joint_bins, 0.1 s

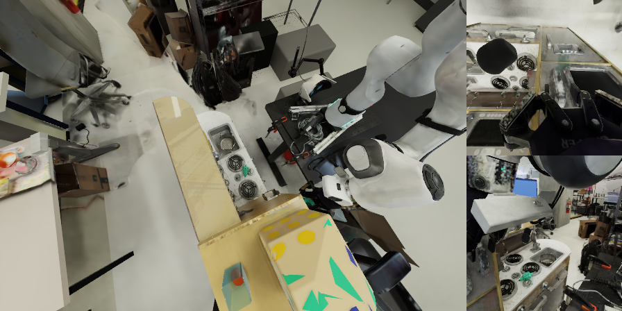R joints 12 14 21 -130 -38 157 59, 509 332 405, 36 4 -93, -11 99 0, 43. Camera 761 194 986, -9 -26 -96, -93 36 -1

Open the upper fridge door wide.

128 128 128 128 128 128 128 11
